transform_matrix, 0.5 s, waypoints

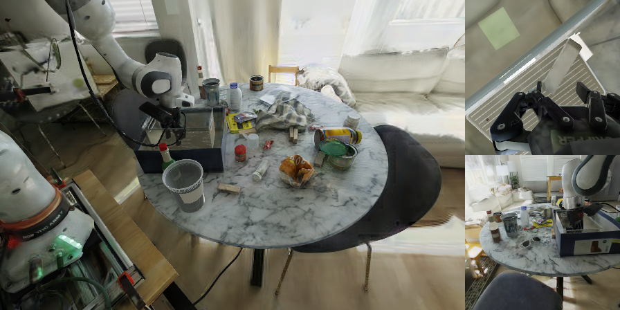R 456 122 20, -19 5 -98, -4 100 6, 63. Camera 125 -572 576, 52 52 -68, 67 -74 -6
matrix: -0.980 -0.043 -0.194 0.456 -0.054 0.997 0.054 0.122 0.191 0.063 -0.980 0.020; gripper: 0.063

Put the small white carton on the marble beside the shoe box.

matrix: -0.985 0.091 -0.149 0.458 0.076 0.992 0.099 0.128 0.157 0.086 -0.984 0.022
